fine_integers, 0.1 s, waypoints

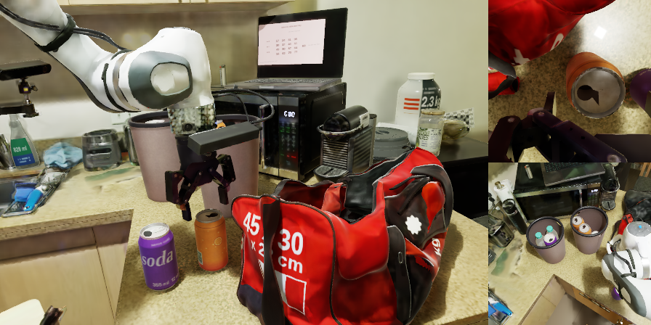R 429 5 126, 0 -9 -100, -100 0 0, 89. Camera 95 -487 438, 63 70 -33, 73 -68 -5
42871,508,12586,21700,-21784,931,8860

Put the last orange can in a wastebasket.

42970,166,10191,21679,-21821,980,8860
